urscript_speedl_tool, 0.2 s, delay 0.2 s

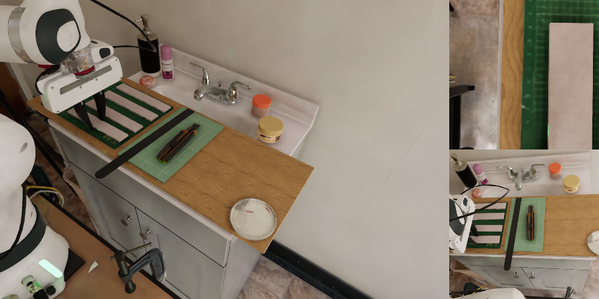R -305 500 598, 0 100 0, 54 0 84, 29. Camera 533, 5 70 72, 100 -7 0

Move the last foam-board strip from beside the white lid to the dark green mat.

speedl(in_tool([-0.002, 0.001, -0.002, 0.00, 0.00, 0.00]), a=5)
rq_move(187)
